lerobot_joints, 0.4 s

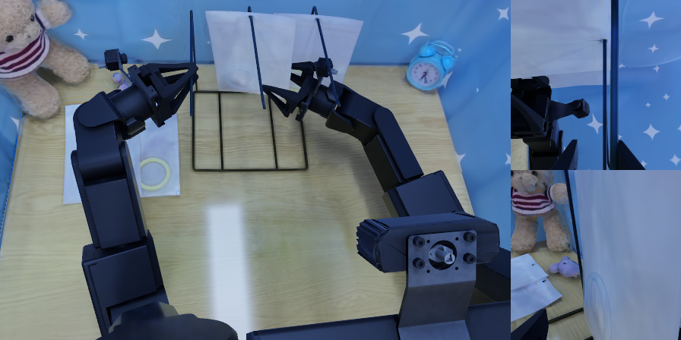R joints -27 8 18 -70 -19 43 6, 534 6 152, 53 85 0, 85 -53 0, 59. L joints 17 -12 11 106 100 31 -67, 464 171 268, 53 -85 3, -7 -1 100, 22. Camera 45 158 810, 40 -13 -91, -11 -99 9
{"right_j1.pos": -26.7, "right_j2.pos": 8.0, "right_j3.pos": 18.0, "right_j4.pos": -70.5, "right_j5.pos": -19.0, "right_j6.pos": 43.4, "right_j7.pos": 5.9, "right_grip.pos": 59, "left_j1.pos": 17.4, "left_j2.pos": -11.6, "left_j3.pos": 11.0, "left_j4.pos": 105.7, "left_j5.pos": 99.5, "left_j6.pos": 30.9, "left_j7.pos": -66.6, "left_grip.pos": 22}

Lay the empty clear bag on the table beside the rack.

{"right_j1.pos": -26.7, "right_j2.pos": 8.0, "right_j3.pos": 18.0, "right_j4.pos": -70.5, "right_j5.pos": -19.0, "right_j6.pos": 43.3, "right_j7.pos": 6.0, "right_grip.pos": 60, "left_j1.pos": 17.4, "left_j2.pos": -10.8, "left_j3.pos": 11.0, "left_j4.pos": 105.7, "left_j5.pos": 99.4, "left_j6.pos": 30.8, "left_j7.pos": -66.4, "left_grip.pos": 20}
